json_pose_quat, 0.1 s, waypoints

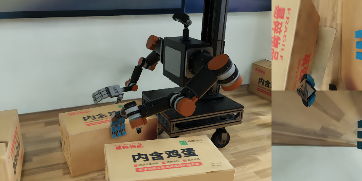R 420 -582 173, 27 -53 -80, -89 19 -42, 141, tips -101 -34 150, -164 -200 127, -134 -218 125, -105 -236 123. L 476 246 308, -14 53 -84, 53 -67 -52, 142, tips -105 36 147, -155 202 129, -125 219 128, -93 232 128. Camera 938 1619 1111, -32 -88 -34, -94 34 0
{"right": {"position": [0.420, -0.582, 0.173], "rotation": [0.050, 0.556, -0.770, 0.310], "gripper": 0.141, "thumb": [-0.101, -0.034, 0.150], "index": [-0.164, -0.200, 0.127], "middle": [-0.134, -0.218, 0.125], "ring": [-0.105, -0.236, 0.123]}, "left": {"position": [0.476, 0.246, 0.308], "rotation": [0.287, -0.915, -0.284, -0.012], "gripper": 0.142, "thumb": [-0.105, 0.036, 0.147], "index": [-0.155, 0.202, 0.129], "middle": [-0.125, 0.219, 0.128], "ring": [-0.093, 0.232, 0.128]}}

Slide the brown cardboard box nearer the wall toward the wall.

{"right": {"rotation": [0.053, 0.557, -0.769, 0.310], "gripper": 0.142, "thumb": [-0.102, -0.034, 0.150], "index": [-0.164, -0.201, 0.127], "middle": [-0.135, -0.219, 0.125], "ring": [-0.105, -0.236, 0.124]}, "left": {"position": [0.487, 0.175, 0.291], "rotation": [0.240, -0.924, -0.292, -0.064], "gripper": 0.144, "middle": [-0.125, 0.218, 0.128], "ring": [-0.093, 0.233, 0.128]}}
